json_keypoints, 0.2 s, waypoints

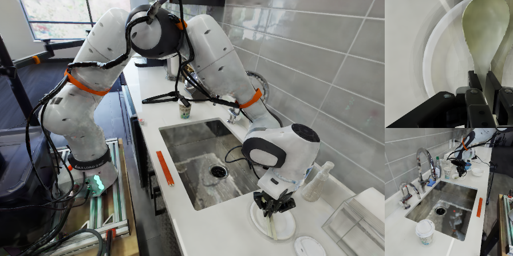R 534 -361 35, 0 0 -100, 85 -52 0, 11. Camera 126 -602 628, 33 76 -56, 93 -36 6
{"arm": {"points": [534.2, -360.7, 154.5, 521.1, -353.3, 34.5, 547.4, -369.3, 34.6]}}

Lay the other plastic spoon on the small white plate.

{"arm": {"points": [534.3, -360.6, 154.4, 524.6, -355.5, 34.4, 543.9, -367.1, 34.4]}}
